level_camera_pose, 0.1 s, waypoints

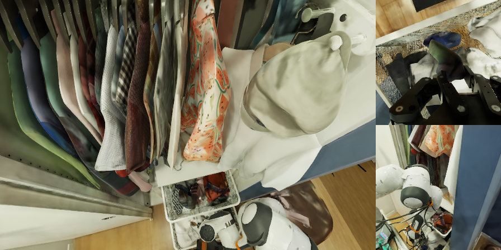R 144 1263 -28, 16 99 6, -98 15 10, 35. Camera 1036, 0 88 48, 100 -1 0
R536816243516599506402515510035

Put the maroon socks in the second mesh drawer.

R535820244514599509402513514000
